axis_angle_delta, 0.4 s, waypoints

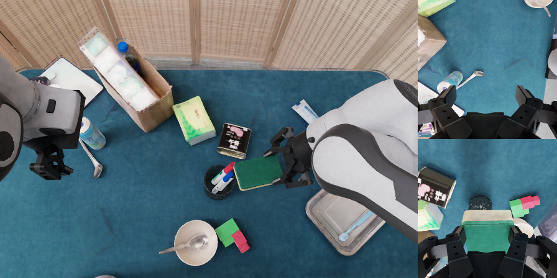R 341 -169 217, -12 43 -90, -96 -27 0, 55. L 332 271 323, 0 -2 -100, -100 -5 0, 85. Camera 161 -7 865, 36 -1 -93, 4 -100 2

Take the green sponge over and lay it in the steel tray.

right position: -0.6 -6.2 -1.1; rotation: 0.27 0.07 0.96 6.0; gripper: 1.5
left position: -0.1 0.2 0.6; rotation: 0.87 0.00 0.49 1.5; gripper: 8.5
